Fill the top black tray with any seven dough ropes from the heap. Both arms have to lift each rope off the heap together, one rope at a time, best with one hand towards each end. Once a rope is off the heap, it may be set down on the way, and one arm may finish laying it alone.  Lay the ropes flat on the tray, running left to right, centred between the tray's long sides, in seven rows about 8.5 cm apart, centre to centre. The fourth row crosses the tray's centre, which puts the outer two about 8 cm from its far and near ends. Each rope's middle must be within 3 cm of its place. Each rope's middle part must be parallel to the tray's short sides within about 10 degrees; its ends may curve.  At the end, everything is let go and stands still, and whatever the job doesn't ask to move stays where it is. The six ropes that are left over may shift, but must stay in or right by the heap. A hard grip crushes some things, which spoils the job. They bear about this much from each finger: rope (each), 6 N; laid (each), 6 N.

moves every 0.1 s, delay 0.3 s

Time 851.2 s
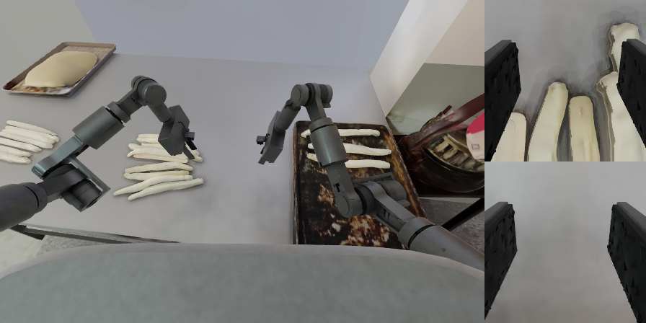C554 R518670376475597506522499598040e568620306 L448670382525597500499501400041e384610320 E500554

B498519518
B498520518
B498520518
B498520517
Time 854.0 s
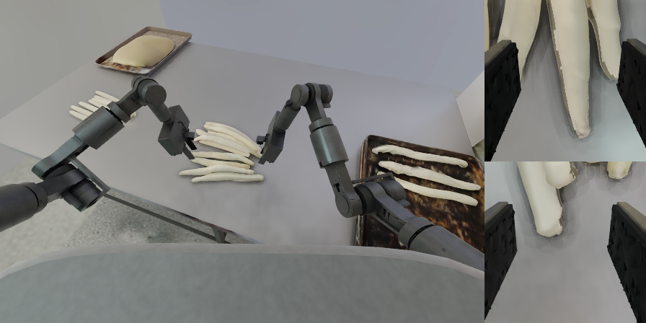C554 R518670376475597506522499598040e568620306 L448670382525597500499501400041e384610320 E500554

B501520517
B501514513
B500509508
hold
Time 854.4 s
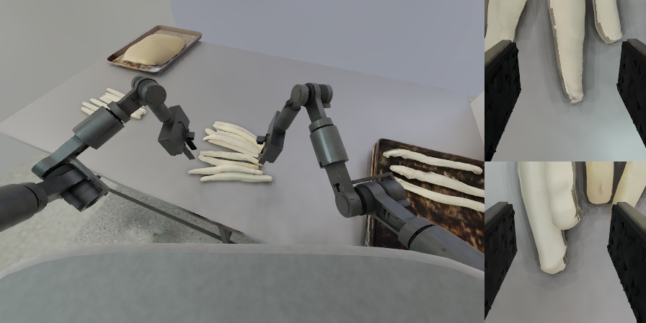C554 R518670376475597506522499598040e569620305 L448670382525597500499501400041e385610320 E500554

hold
hold
hold
hold
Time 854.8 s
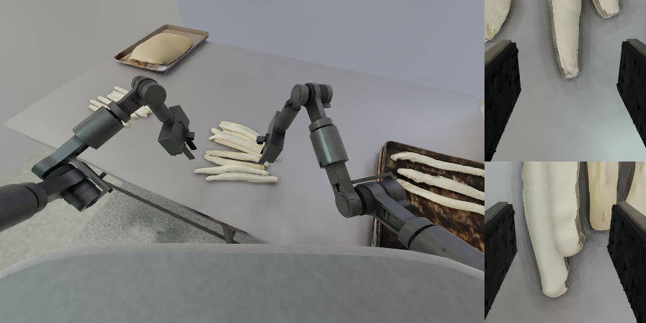C554 R518670376475597506522499598040e568620305 L448670382525597500499501400041e384610320 E500554

R499505500 L502505500
R498509501 L504511500
R497510501 L505513500
R497511501 L505513500
R497511501 L505513500
R498511501 L505513499
R497511500 L504513500
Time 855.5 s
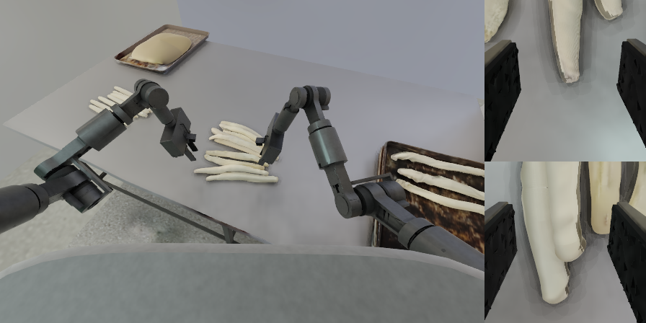C554 R517674377475597506522500598040e568621305 L449674382526597500499500400041e385611319 E500554

R497511500e505502501 L504513500
R497511501e506501502 L504513500
R499511502 L504513500
R498511501 L505513500
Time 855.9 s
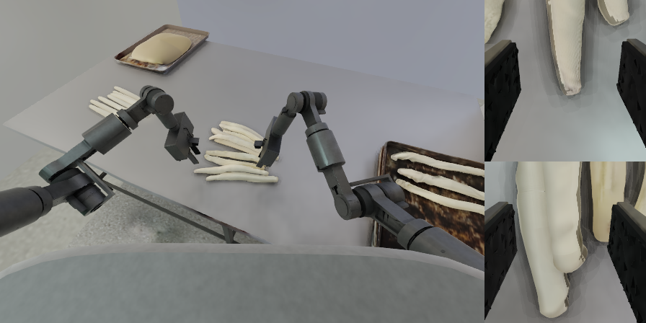C554 R515679376475597506522500598040e568621305 L451679382526597500499500400041e387613318 E500554

R497511500 L505513499
R497510500 L504514499
R497510501 L503514500
R497511501 L503513500
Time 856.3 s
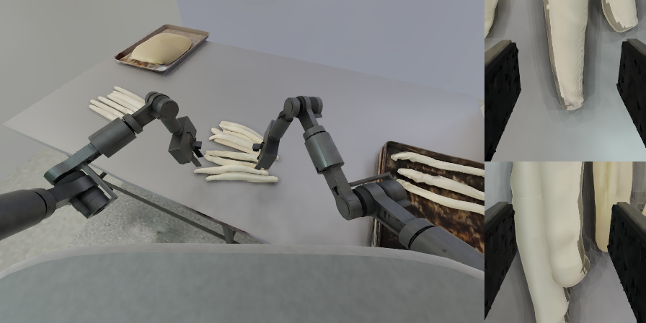C554 R515683378475597506522499598040e569622305 L453685382526597500499500400041e389614318 E500554

R497511500 L504513500500499500500
R498511500 L504513500
R498511500 L504513499
R497511500 L504513500
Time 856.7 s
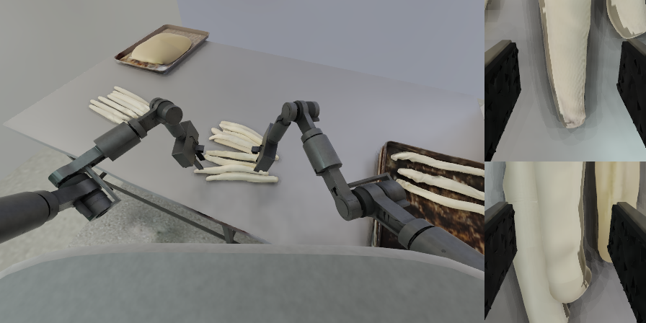C554 R514687378475597506522500598040e568622304 L454690382526597500500501400041e391616317 E500554

R497510500 L504513500
R497511500 L504513500
R497511501 L503514500
R498509501e503499503 L503511500
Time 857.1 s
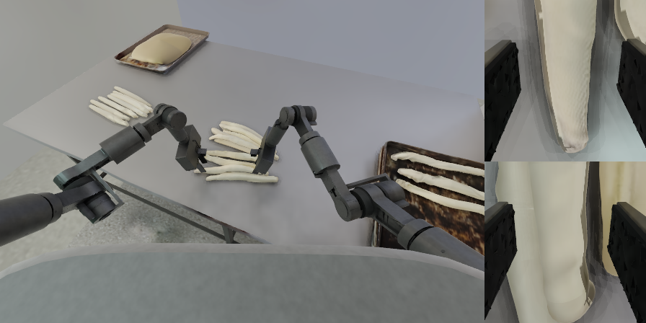C554 R513692378475597506522500598040e568622304 L456696382526597501500500400041e393617316 E500554

R498507500e504500503 L503509500
R498505500 L502507500
R500504500 L502505500
R499502500500500500483 L501502500500500500482
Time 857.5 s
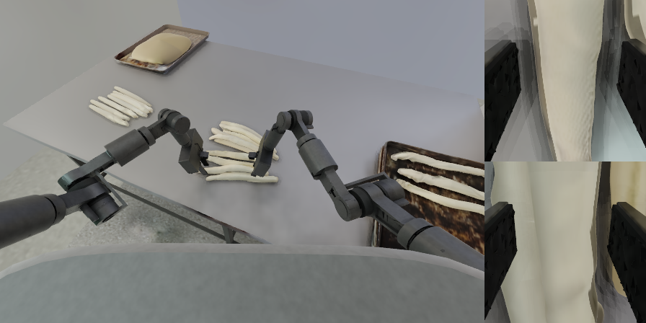C554 R511696378475597506521500598040e568622304 L457700382526597501500500400041e395618316 E500554

R499501500500500500483 L500501500500500500482
R500500500500500500493 L500500500500500500493
hold
hold
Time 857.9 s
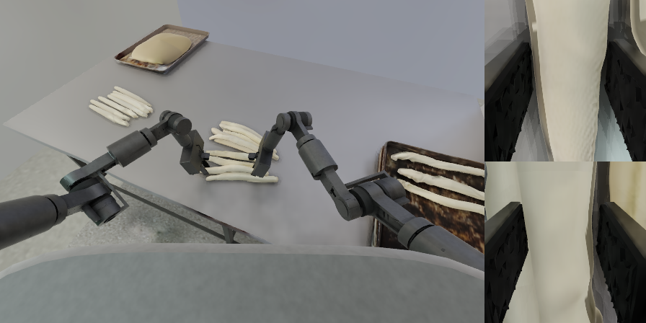C554 R511697378475597506522499598026e568621305 L457702382526597501500501400027e396619316 E500554

hold
R500494500 L500495500
R499488500 L501489500
R499486501 L501486500
R500487501 L501486500
R500487500 L501486500
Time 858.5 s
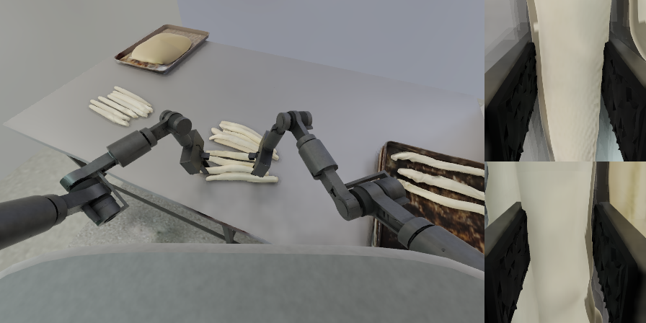C554 R512695377476597505522500598025e568621305 L458700382526597500500500400026e396618316 E500554

R501487500 L502486500
R502486502500499500500 L503487499500499500500
R503487503500498501500 L504487498500498500500
R504487503500498501500 L505487498500498500500
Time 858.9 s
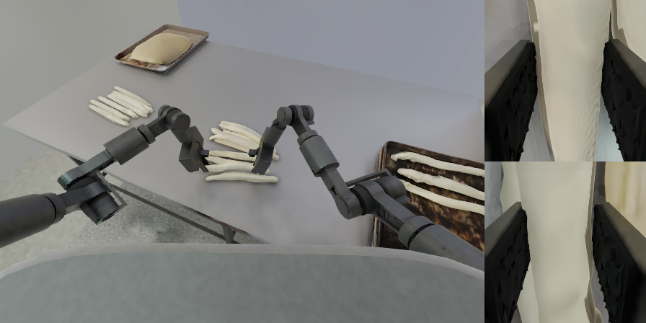C554 R512690377476597505522500598025e569620306 L458694381525597500500500400026e395617316 E500554

R505488502500498500500 L505487498500498500500
R506488503500497500500 L506488498500497500500e505503498
R507489504500497501500 L507489498e506503498
R507489504500497501500 L509489497500497500500
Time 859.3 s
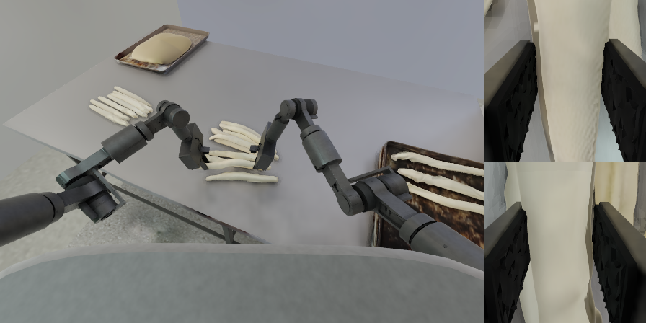C554 R513684379475597505519500598025e570619307 L459689381525597501504500400026e395617317 E500554

R507489503 L508489497500497500500
R508489503500497500500 L508489498500497500500
R508489503500496500500 L508489498500497501500
R508489504 L509489497500497501500
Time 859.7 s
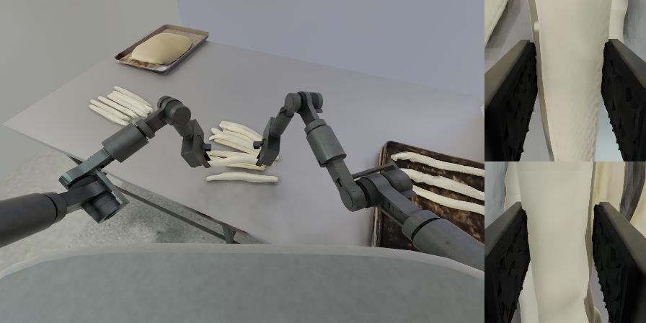C554 R516680380474597504515500599025e572617309 L462684380525597502508500400026e397617317 E500554

R508490504500498501500 L509489497500497500500
R507490503500497501500 L508489498
R507489503500497500500 L508489498501498500500
R508489503500497500500 L508488498501497500500
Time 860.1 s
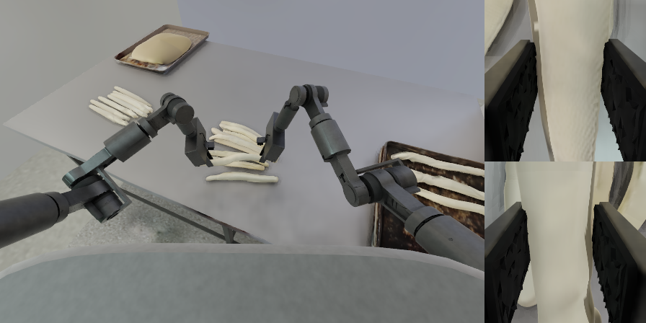C554 R519675381473596502510501600025e573615312 L465680378524597503513500401026e399617317 E500554

R508489503 L509489498500498500500
R507489503500498501500 L509489498500498500500
R507489503 L508489498
R504494501 L505494499
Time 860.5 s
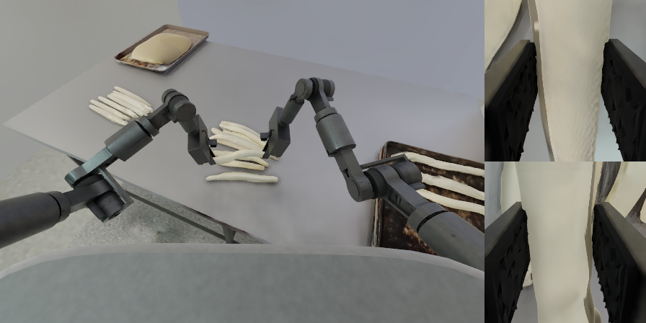C554 R522671382473596501506500600025e575614313 L469675377523597504517500401026e400616317 E500554

R501498501 L502498500
hold
hold
hold
